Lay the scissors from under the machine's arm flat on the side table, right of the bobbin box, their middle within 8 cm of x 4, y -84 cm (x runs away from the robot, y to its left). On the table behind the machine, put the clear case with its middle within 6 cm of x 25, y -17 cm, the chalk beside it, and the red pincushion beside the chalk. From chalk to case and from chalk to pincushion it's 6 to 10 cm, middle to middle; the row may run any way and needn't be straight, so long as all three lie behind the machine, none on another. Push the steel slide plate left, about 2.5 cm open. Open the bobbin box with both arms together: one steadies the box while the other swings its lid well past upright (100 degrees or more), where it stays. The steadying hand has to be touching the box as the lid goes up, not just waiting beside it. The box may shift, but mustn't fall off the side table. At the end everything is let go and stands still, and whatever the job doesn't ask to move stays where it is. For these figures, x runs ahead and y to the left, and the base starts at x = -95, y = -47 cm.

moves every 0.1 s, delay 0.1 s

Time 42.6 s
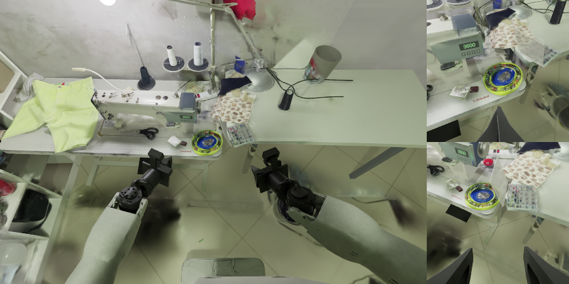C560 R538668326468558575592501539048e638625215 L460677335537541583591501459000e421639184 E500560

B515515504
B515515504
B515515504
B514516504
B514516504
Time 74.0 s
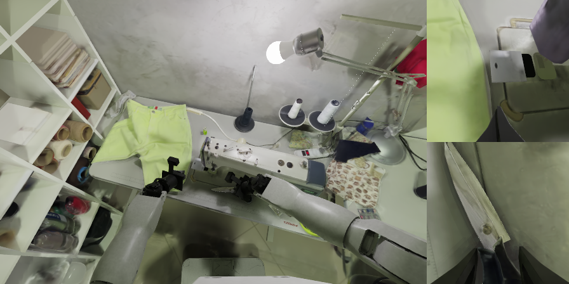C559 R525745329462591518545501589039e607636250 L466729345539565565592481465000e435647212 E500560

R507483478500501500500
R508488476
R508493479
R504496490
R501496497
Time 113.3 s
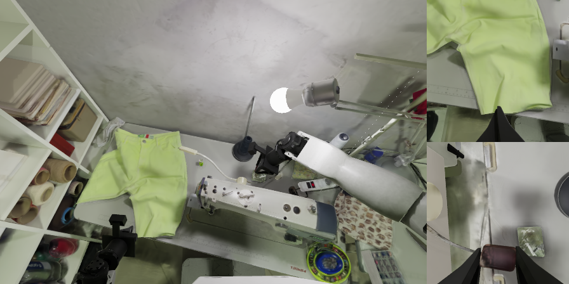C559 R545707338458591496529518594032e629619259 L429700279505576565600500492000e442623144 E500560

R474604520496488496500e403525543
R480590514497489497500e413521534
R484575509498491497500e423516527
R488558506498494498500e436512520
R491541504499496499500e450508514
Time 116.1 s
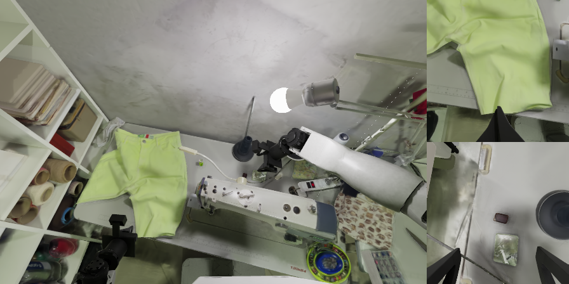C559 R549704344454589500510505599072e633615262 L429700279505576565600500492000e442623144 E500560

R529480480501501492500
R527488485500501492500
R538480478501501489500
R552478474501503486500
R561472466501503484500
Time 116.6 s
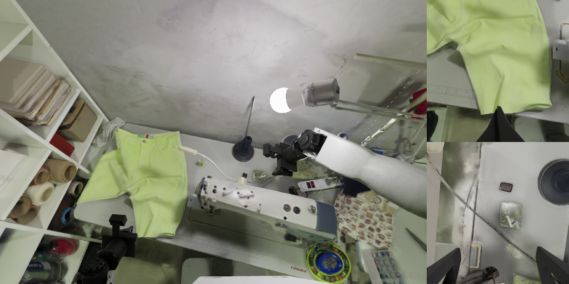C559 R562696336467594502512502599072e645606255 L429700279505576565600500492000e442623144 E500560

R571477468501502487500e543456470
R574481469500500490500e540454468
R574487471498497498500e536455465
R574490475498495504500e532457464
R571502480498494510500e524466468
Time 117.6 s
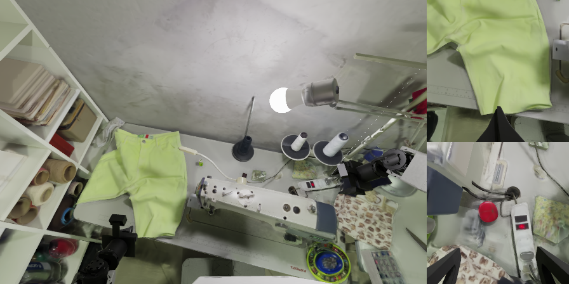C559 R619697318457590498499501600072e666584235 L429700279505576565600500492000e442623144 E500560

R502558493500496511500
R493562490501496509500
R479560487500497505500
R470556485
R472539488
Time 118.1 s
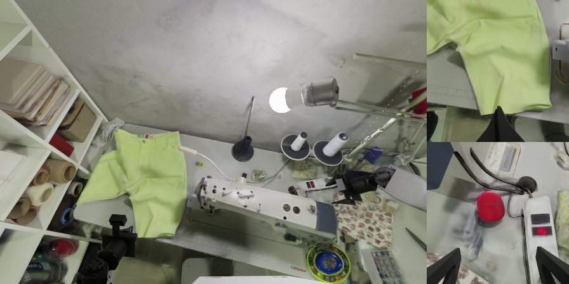C559 R621724315446584496493500600072e656601240 L429700279505576565600500492000e442623144 E500560

R479525492
R491511496
R500503500
hold
hold
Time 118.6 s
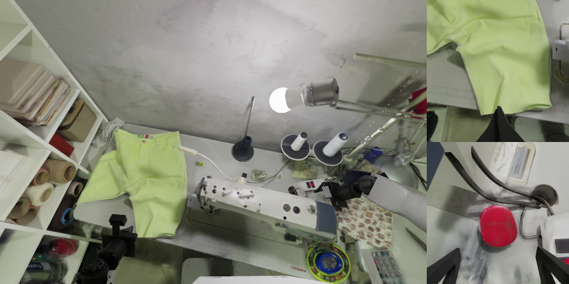C559 R614733312445583495492501600072e650608241 L429700279505576565600500492000e442623144 E500560

hold
R495505500501500501496
R491511499
R486518497500499500491
R479521496499498501493
R479520497
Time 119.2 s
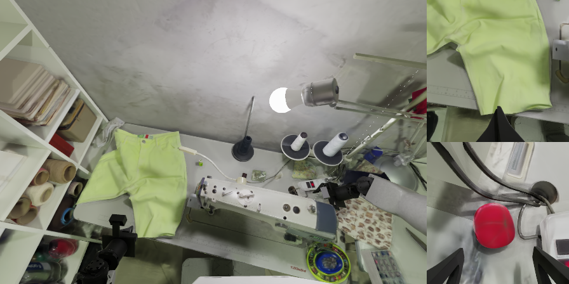C559 R613737313445583496492499600064e648610242 L429700279505576565600500492000e442623144 E500560

R483517497
R488514497
R491513497
R495508497500499500494
R495503498500499500494
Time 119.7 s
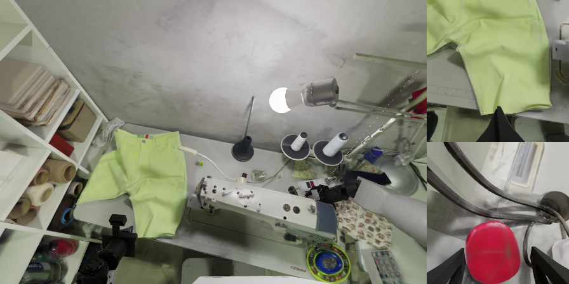C559 R608744312444583496491499600061e642616244 L429700279505576565600500492000e442623144 E500560

R497500498500500500489
R498500498499500500489
R498500498499500500489
R498500498500500500489
R499500499500500500489
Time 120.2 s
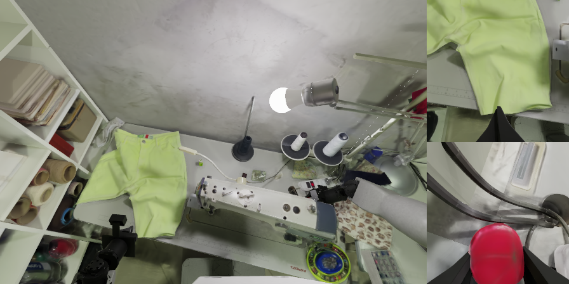C559 R607745312444583496491499600043e642616245 L429700279505576565600500492000e442623144 E500560

R499500498499500500489
R500500499499500500494
R499500500500500500494
R503492500500500500494
R507485501500500500505
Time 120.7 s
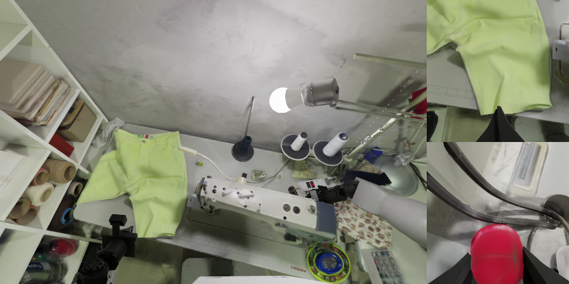C559 R607745312444583495491500600042e642616244 L429700279505576565600500492000e442623144 E500560

R514472502
R523463502
R524463504
R522470503
R512483503
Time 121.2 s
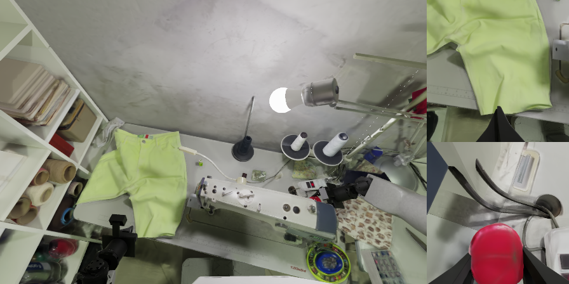C559 R612733311444583494490500600042e650608241 L429700279505576565600500492000e442623144 E500560

R502492503
R498496503
R498497503
R499497503
R501498502
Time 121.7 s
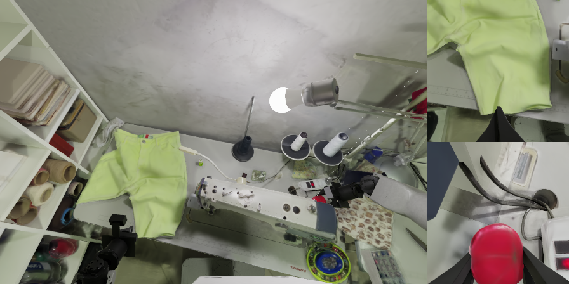C559 R614730311444583494491500600042e653606240 L429700279505576565600500492000e442623144 E500560

R501499501
hold
hold
R503493502
R507487503501500502500
R512471506502500503500
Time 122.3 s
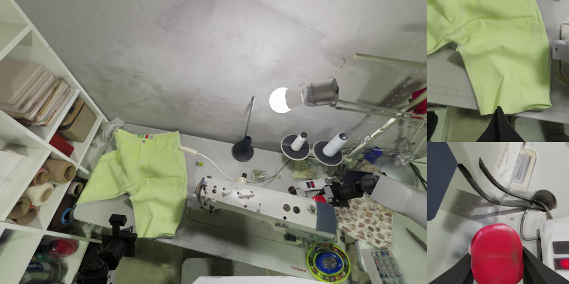C559 R614729311444582494490500600042e653604240 L429700279505576565600500492000e442623144 E500560

R521459508503500503500
R512450509502499500500
R499447510501499497500
R479449509499498496500
R469453510499498496500
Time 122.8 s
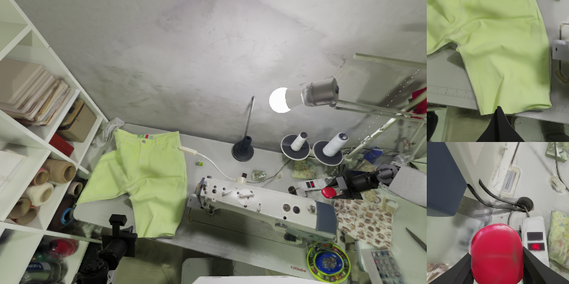C559 R616710315444582495490499599042e661594237 L429700279505576565600500492000e442623144 E500560

R463460510500499496500
R460465510501499497500
R456474511501500498500
R453481512501502498500
R448490514502503500500
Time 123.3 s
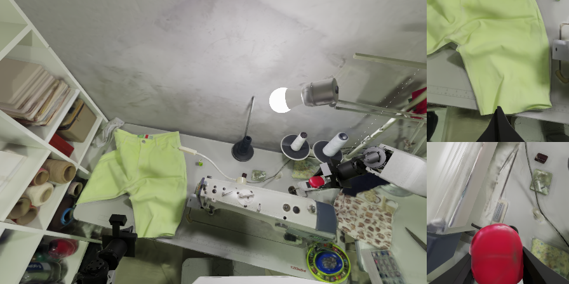C559 R596693320448585495490500600042e662589239 L429700279505576565600500492000e442623144 E500560

R442495515502502502500
R443501517500502501500
R444503519499502501500
R445505523498501500500
R448508524497501500500
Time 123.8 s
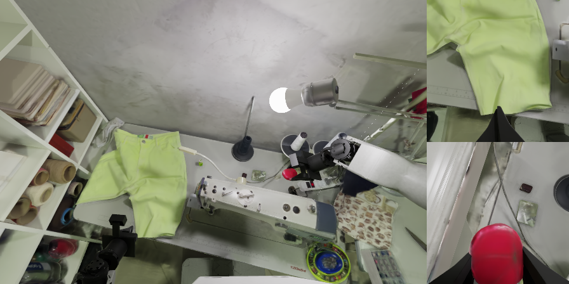C559 R571692328448585497495501600041e654599248 L429700279505576565600500492000e442623144 E500560

R449510526496501500500
R448510526496500500500
R449513526495499499500
R451514526495499499500
R467509518497500500500
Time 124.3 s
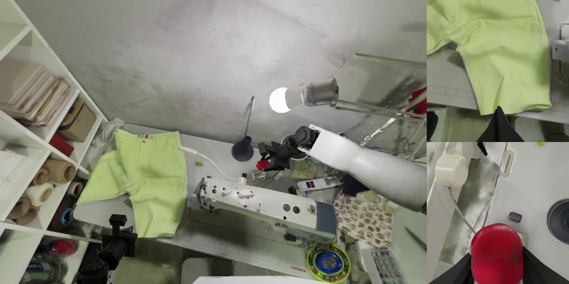C559 R548698339449585490496509600041e636611263 L429700279505576565600500492000e442623144 E500560

R468513516497500500500
R466522516496500499500
R462535517497501500500
R465525508
R465528504
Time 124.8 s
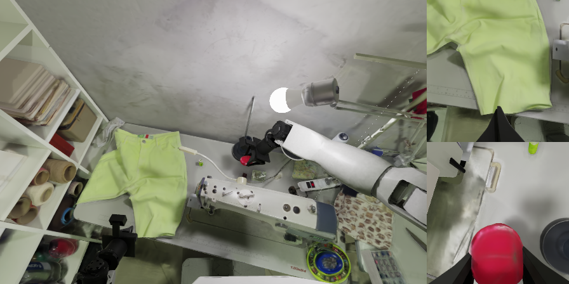C559 R533708348449585486497515599041e618618273 L429700279505576565600500492000e442623144 E500560

R480522503
R484540502501502501500
R476552495502501504500
R476562491502502504500
R473558482501500504500
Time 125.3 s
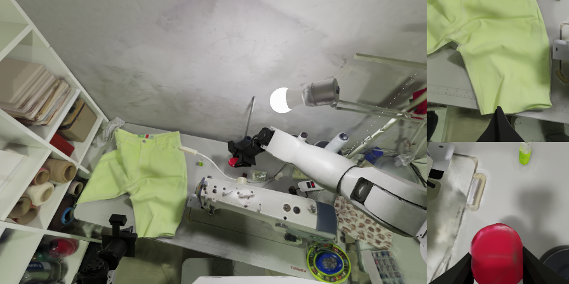C559 R523725351445583490498511599041e601624276 L429700279505576565600500492000e442623144 E500560

R481542488
R490531496
R497520502
R500516505
R500508503501500500524
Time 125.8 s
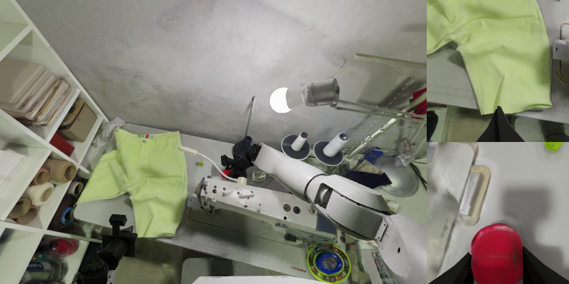C559 R517743346443581489497511599041e582630275 L429700279505576565600500492000e442623144 E500560

R499503501500500500524
R499500500500500500517
hold
hold
hold
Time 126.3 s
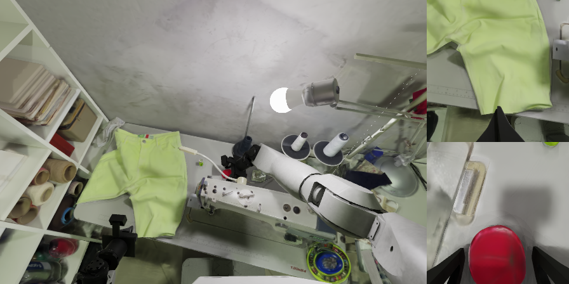C559 R516745347443581489497511599064e580630275 L429700279505576565600500492000e442623144 E500560

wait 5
R501493500
R501486500
R500472505501499498500
R502463510502499496500
R501460515504497495500
R500460519504496495500
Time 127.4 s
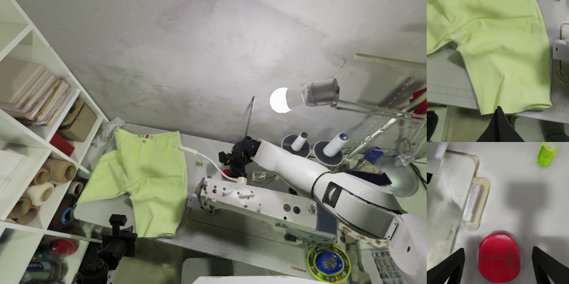C559 R515734348446583490496510599064e589628276 L429700279505576565600500492000e442623144 E500560

R512458511503496497500
R513470502502497499500
R528469497501497499500
R539468493500497499500
R532471492
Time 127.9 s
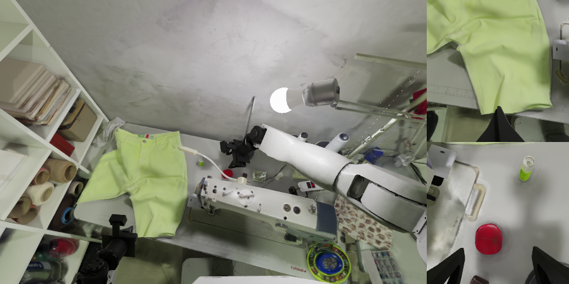C559 R519717351449585490489505599064e603622278 L429700279505576565600500492000e442623144 E500560

R535470493501498500500
R524477495
R526470488500497502500
R524478493
R531471487500498501500
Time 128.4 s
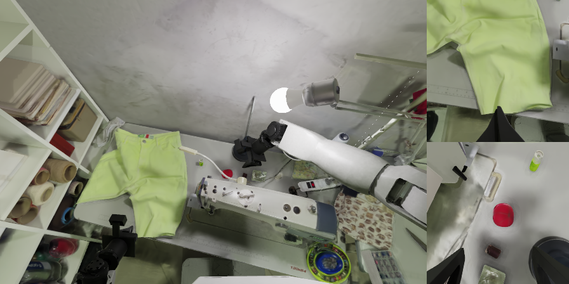C559 R531704347448585488485505599064e620616273 L429700279505576565600500492000e442623144 E500560

R526480491
R529474483500499501500
R523482485
R525475477500501502500
R524484482
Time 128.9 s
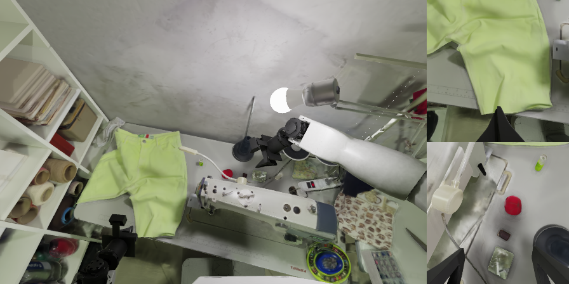C559 R542692342447584488483503598064e635609267 L429700279505576565600500492000e442623144 E500560

R525482470499502501500
R522488475499503500500
R521483466499503500500
R519488475500504499500
R519485464500505501500
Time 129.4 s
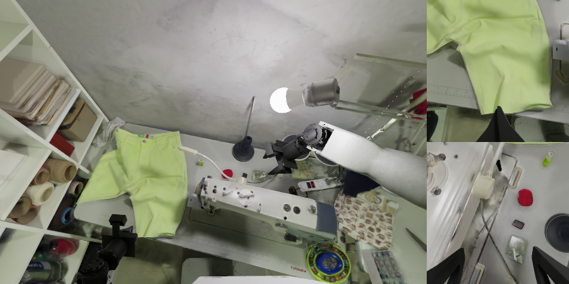C559 R551684330445583490487503599064e647602257 L429700279505576565600500492000e442623144 E500560

R516491472500505500500
R518489459499506500500
R516492469499505500500
R515489457499506501500
R514493468500506499500
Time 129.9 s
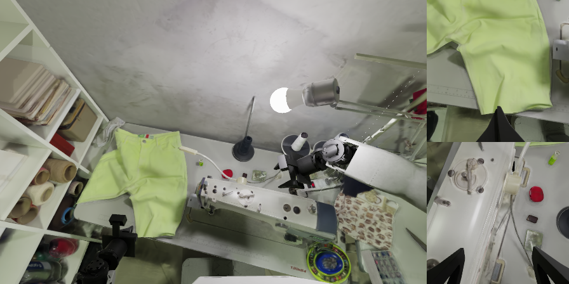C559 R557677317443582497496501600064e658594244 L429700279505576565600500492000e442623144 E500560

R516491458499507499500
R514493468499506500500
R515491458499506500500
R513493468499505500500
R514490458499506500500
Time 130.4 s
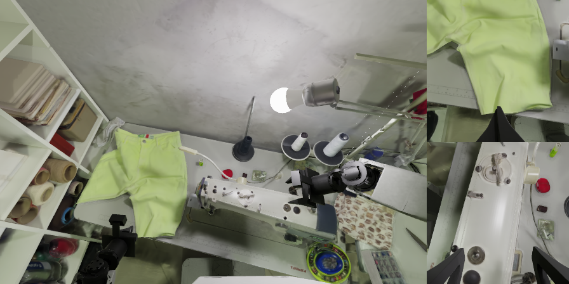C559 R563673302443582504507500600064e667583232 L429700279505576565600500492000e442623144 E500560

R513493468499506500500
R514490458499506500500
R517488454500508500500
R514489458499506500500
R513494468498504499500
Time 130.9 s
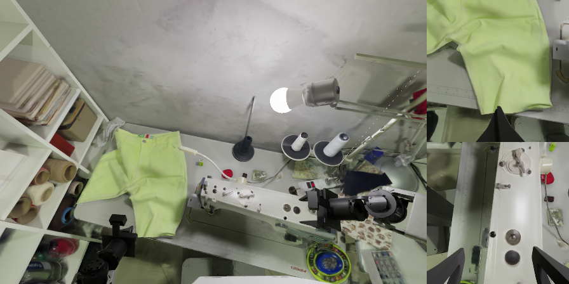C559 R568668285443581512519499598064e673569221 L429700279505576565600500492000e442623144 E500560

R506497488
R501498495
R499498498
R499499498
R499499498
R499499498
R500499498
hold
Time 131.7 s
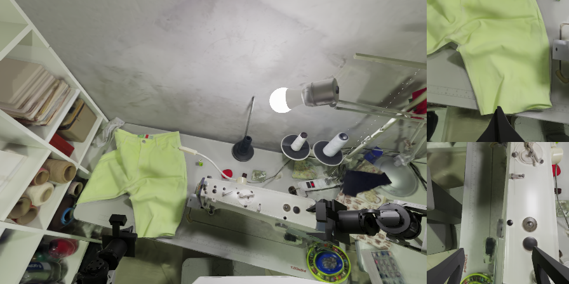C559 R571668279444582512521500598064e674563218 L429700279505576565600500492000e442623144 E500560

hold
hold
hold
hold
hold
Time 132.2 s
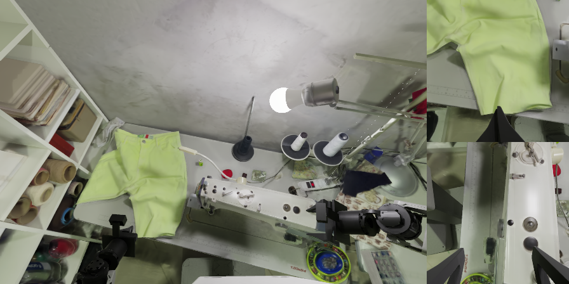C559 R571667279444582512521500598064e674562218 L429700279505576565600500492000e442623144 E500560

hold
hold
hold
hold
hold
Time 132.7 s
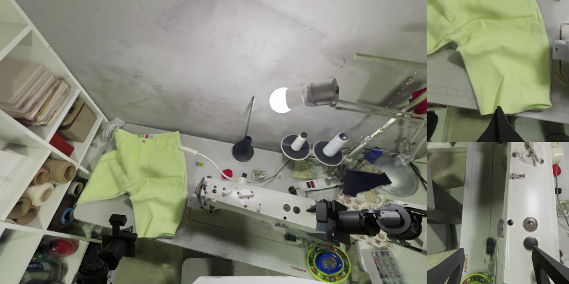C559 R571667279444582512521500598064e674562218 L429700279505576565600500492000e442623144 E500560

hold
hold
hold
hold
hold
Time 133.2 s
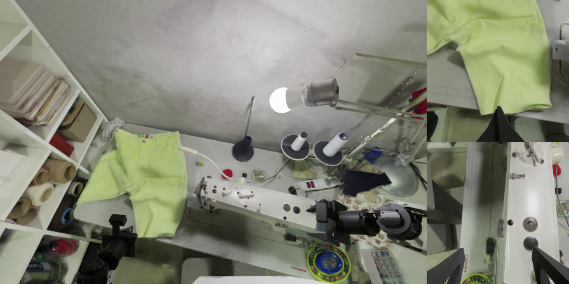C559 R571667279444582512521500598064e674562218 L429700279505576565600500492000e442623144 E500560

done
